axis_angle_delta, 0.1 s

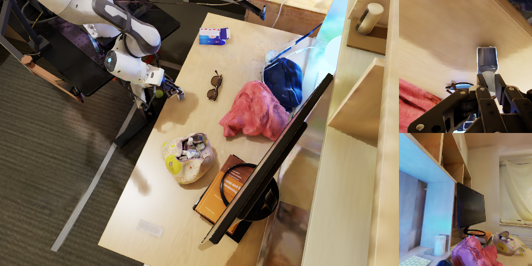R 494 -39 61, 33 54 -77, -89 46 -6, 16. Camera 1074 -530 1138, -31 33 -89, 74 67 -1

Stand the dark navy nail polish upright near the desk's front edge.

position: 1.0 0.1 -1.2; rotation: 0.68 -0.27 -0.68 0.7; gripper: 0.6
